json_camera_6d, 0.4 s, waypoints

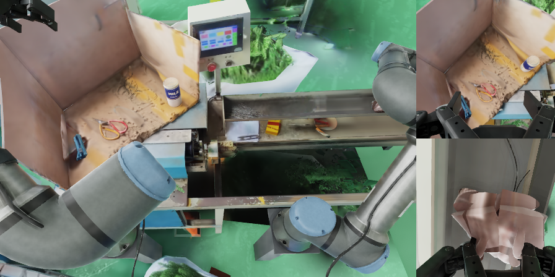R 838 -175 1094, 2 53 85, 16 83 -53, 48. L -429 -279 598, 3 6 100, 100 -3 -3, 87. Camera 860, -2 -53 -85
{"right": {"position": [0.838, -0.175, 1.094], "rotation": [0.987, -0.148, 0.069, 0.162, 0.833, -0.530], "gripper": 0.048}, "left": {"position": [-0.429, -0.279, 0.598], "rotation": [-0.030, -0.998, 0.058, 0.999, -0.032, -0.029], "gripper": 0.087}}

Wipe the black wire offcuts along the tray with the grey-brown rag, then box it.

{"right": {"position": [0.838, -0.205, 1.054], "rotation": [0.994, -0.101, 0.043, 0.109, 0.837, -0.536], "gripper": 0.011}, "left": {"position": [-0.429, -0.279, 0.598], "rotation": [-0.030, -0.998, 0.058, 0.999, -0.032, -0.029], "gripper": 0.088}}
